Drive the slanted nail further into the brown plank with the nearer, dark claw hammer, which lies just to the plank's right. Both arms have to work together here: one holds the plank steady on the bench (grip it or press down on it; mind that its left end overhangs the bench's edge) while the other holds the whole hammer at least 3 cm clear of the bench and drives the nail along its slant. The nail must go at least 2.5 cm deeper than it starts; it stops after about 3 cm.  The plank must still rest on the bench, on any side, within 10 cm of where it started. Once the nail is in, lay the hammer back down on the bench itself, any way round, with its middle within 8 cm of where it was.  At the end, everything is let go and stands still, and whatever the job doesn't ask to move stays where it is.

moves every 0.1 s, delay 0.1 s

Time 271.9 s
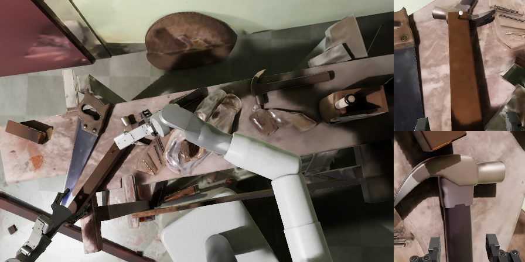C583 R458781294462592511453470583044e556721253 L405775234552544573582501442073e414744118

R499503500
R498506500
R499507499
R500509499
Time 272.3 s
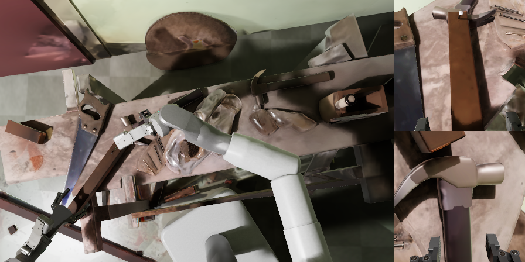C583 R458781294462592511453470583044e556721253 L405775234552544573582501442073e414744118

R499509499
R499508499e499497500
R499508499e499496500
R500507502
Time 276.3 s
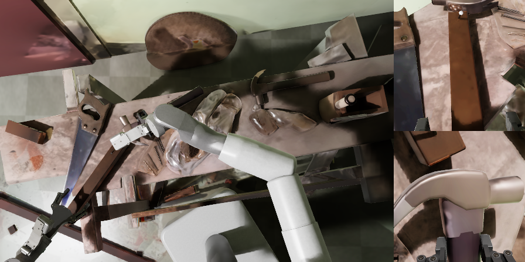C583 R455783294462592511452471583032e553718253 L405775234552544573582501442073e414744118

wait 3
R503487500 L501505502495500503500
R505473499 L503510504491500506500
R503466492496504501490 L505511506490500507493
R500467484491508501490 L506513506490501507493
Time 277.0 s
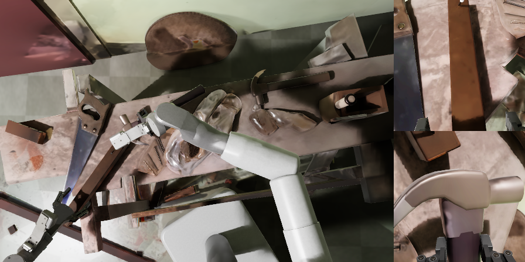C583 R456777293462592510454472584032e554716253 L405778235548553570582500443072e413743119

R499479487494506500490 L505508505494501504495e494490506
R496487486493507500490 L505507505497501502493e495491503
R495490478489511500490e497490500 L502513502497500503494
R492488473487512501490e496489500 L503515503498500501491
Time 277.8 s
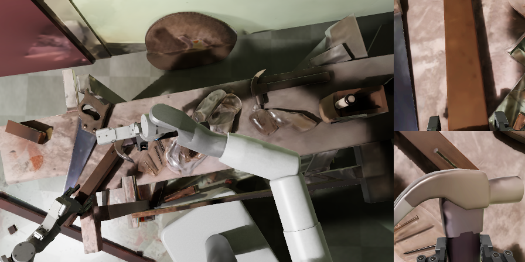C583 R453763278462592494483500599032e553710254 L407786238545562564582501442049e412741123

R489493475487512501490 L501500501500500500460e497493499
R489494474486511500490e498474500 L501500500500500500466e496492499
R491494480488511499490 L501500499500501500466
R491494484488514498490e496464497 L501500500500500500466
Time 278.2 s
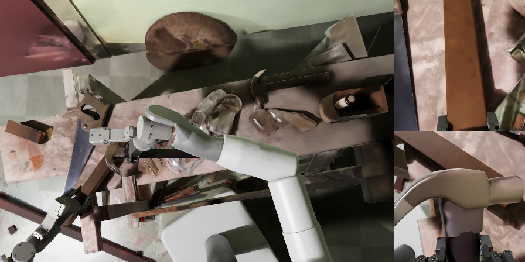C583 R448760267457589482499519598032e551706253 L407786238545562564582500442036e412740123

R489495482487515498490e495470496
R487494480486516499490e494479496
R486494481486516499490
R492498488492510499490
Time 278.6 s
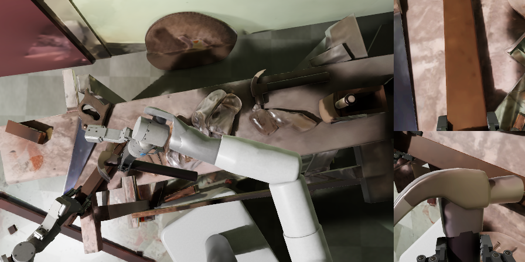C583 R443757260454585475517536592032e549698252 L407786238545562564582500442036e412739122

R493500488493506499490 Le497493500
R492500486492507500490e496489497 Le497492500
R491500487493506500490e497487497
R497504495498503499490
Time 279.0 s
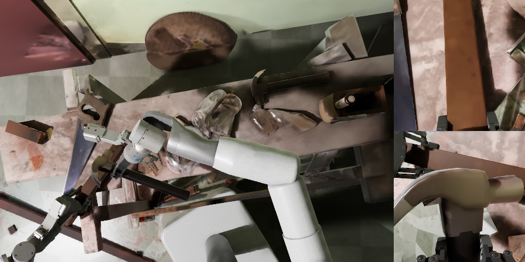C583 R439756255451582471528546584032e548696252 L407786238545562564582500442036e411738122

R497507496
R497508494
R497509493
R497508493e496497498
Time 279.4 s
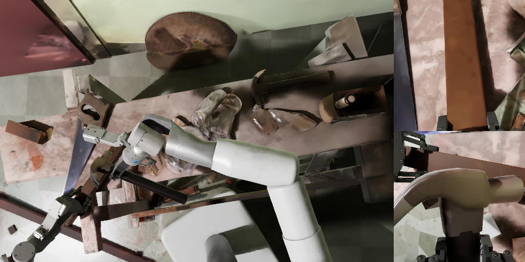C583 R438758254450582472530547583032e547695251 L407786238545562564582500442036e411738122

R497508494498500500490e496497498
R498505496
R498502498 Le498495500
R499501499 Le498495500
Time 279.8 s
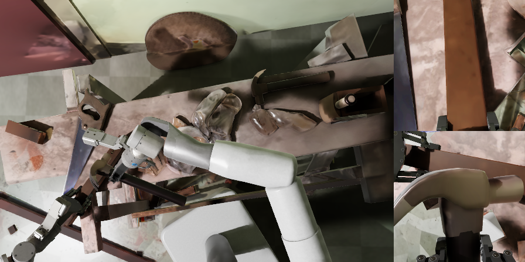C583 R437760252451582471530547583032e546694250 L407786238545562564582500442036e411737122

R499501498
R499501498
R500501499
R500501499
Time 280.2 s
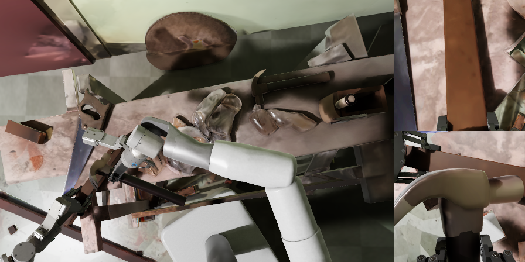C583 R437760252450582470530548583032e546694250 L407786238545562564582500442036e410737122

hold
hold
hold
hold
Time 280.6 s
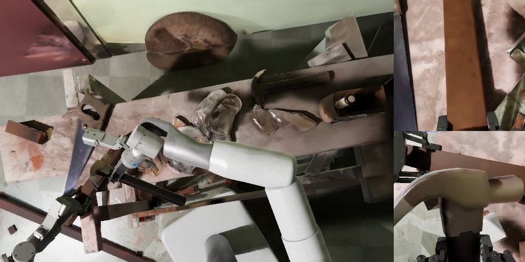C583 R437761252450582470529548583032e546695250 L407786238545562564582500442036e410736122

R501504500500502500490
R502507499500503499490
R507515510499503497490
R510520522498504496490
R510519525499505496490
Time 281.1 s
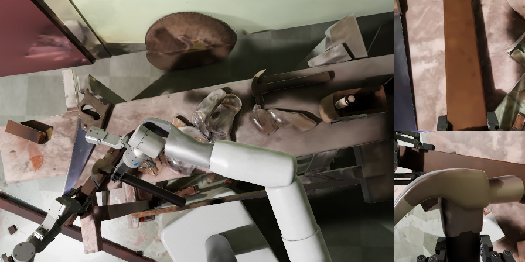C583 R438764254451582470533549580032e546696251 L407786238545562564582500442036e410736122

R508516520500503497490
R512519524502502497490
R507511511503502496490
R500500496503502497490
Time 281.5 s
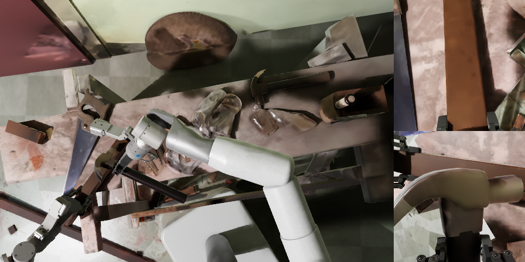C583 R439767257450581468535552578032e545698251 L407786238545562564582500442036e410736122

R498493489504499499490
R497486484503496502490
R501497501501499501490
R507512519499503498490
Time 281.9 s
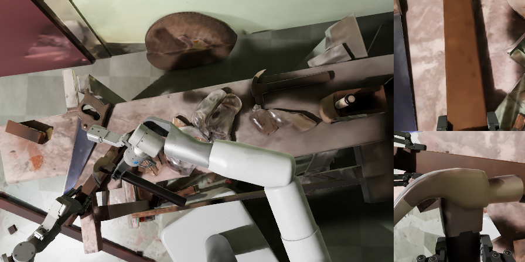C583 R438765253451582471535549580032e546696251 L407786238545562564582500442036e410736122

R511520527498505496490
R509515519499503497490
R511517521502501497490
R506510509503501497490
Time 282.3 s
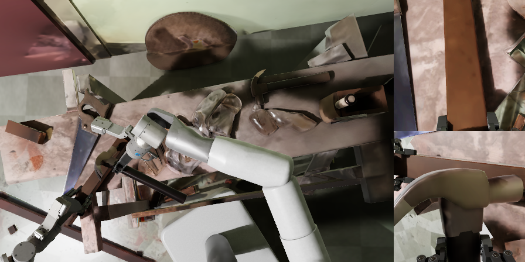C583 R439767258451581468537552577032e545699251 L407786238545562564582500442036e410736122

R499500496503502497490
R498493488504499499490
R497486483504496502490
R502497500501499500490
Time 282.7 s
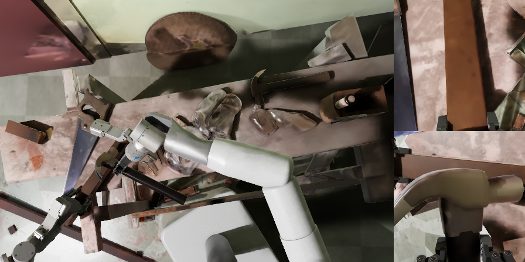C583 R439767256452583472538549579032e545698250 L407786238545562564582500442036e410736122

R507512519498503497490
R510520527498505496490e496517500
R509517519499503498490
R513519522501502497490
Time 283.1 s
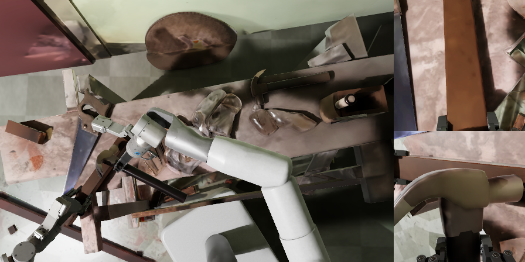C583 R440768259452582470540551576032e544700250 L407786238545562564582500442036e410736122

R509511513502501497490
R505506505504502496490
R503504500505501496490
R502501497503500497490
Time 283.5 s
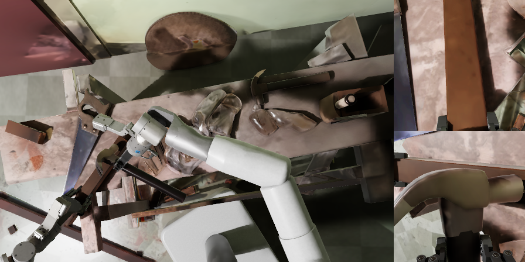C583 R439769260452582470541552575032e544701250 L407786238545562564582500442036e410736122

R502501498
R499494493502498501490
R497488486503496503490
R498489489502497502490
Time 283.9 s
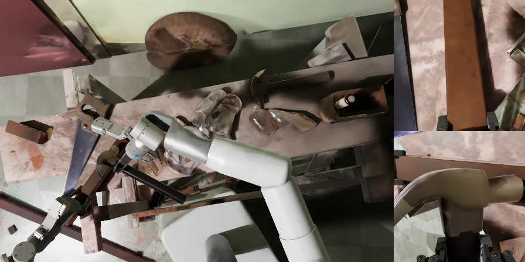C583 R439769258453583472540549577032e544700250 L407786238545562564582500442036e410736122

R499494496
R500497501
R500497501
R500498501
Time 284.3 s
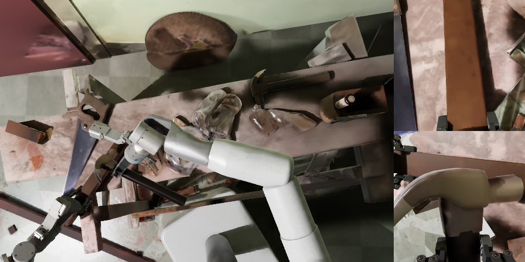C583 R439767256453583472538549579032e545698251 L407786238545562564582500442036e410736122

R500498501
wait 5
R500487499501499500490 L500500500500500500514
R500475498502498500490 L500500500500500500507
R504480507506493501490 L500500500500500500520
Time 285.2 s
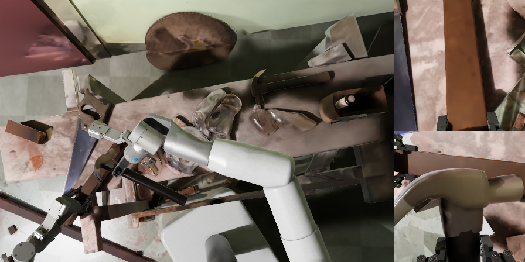C583 R439764256453584472538548579032e546697251 L407786238545562564582500442040e410736122

R511493516511488501490 L501500500500501500514
R515501521511487500490 L499487497500501500520
R514501519510487500490 L496474494500500500513
R511502516509490500490e501483497 L493467488501500500513
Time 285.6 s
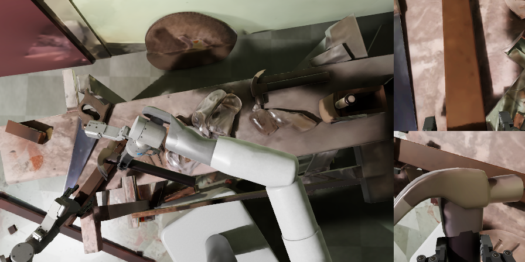C583 R444760263457588478523534591032e547694251 L407783237545562564582500442063e410735121

R510502516509491501490e501478496 L493467483501500500507
R512503517510491499490 L492470481
R512505517510489499490 L493473481
R512506520512488500490 L493476481
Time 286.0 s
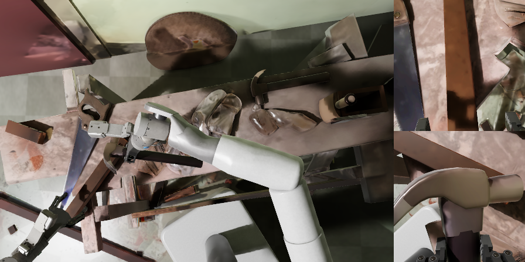C583 R448760269459590483509523597032e548689250 L404771230545562564582500442072e409730115

R511507521512488500490 L496487489
R512508521512487499490e500491497 L499496497e498491497
R510510521513487499490 Le498492500
R509510522513487499490
